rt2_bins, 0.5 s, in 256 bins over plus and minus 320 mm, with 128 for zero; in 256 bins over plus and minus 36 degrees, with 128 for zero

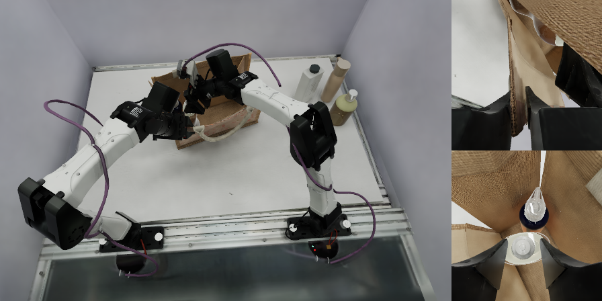R 401 105 181, 15 88 -46, 99 -17 0, 49. L 286 96 197, 43 -20 -88, 88 -13 46, 10. Camera -142 7 866, 46 -3 -89, -7 -100 -1

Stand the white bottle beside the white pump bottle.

0 128 128 129 128 128 129 162 128 128 128 128 128 128 255
